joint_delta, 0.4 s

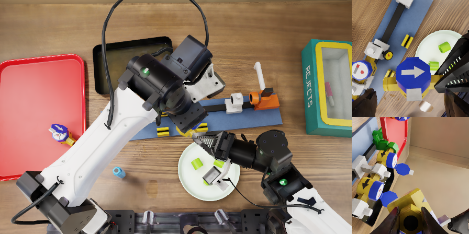R joints 28 51 14 24 -38 -108, 203 -21 193, 38 90 -20, -9 25 96, 20. L joints -42 96 105 -82 7 14, 249 2 264, 12 -29 -95, -81 -58 7, 62. Camera 24 35 906, 31 0 -95, -1 -100 0

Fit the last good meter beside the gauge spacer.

R502501493509519497488 L500500500501500500500
